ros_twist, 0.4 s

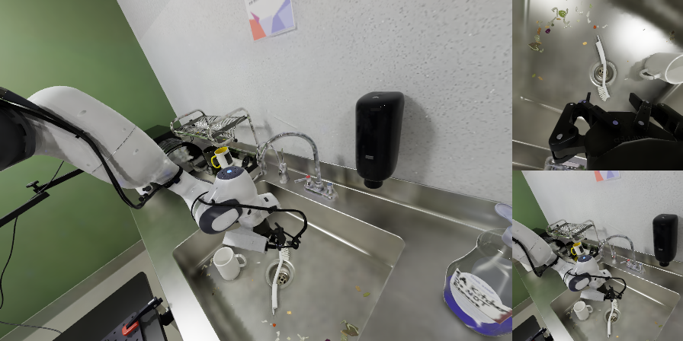R 574 -26 -5, 6 0 -100, -39 92 -2, 87. Camera 384 -414 568, 46 72 -52, 71 -65 -28

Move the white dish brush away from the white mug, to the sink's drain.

twist: {linear: {x: -0.001, y: 0.000, z: 0.000}, angular: {x: 0.00, y: 0.00, z: 0.00}}
gripper: {position: 0.088}
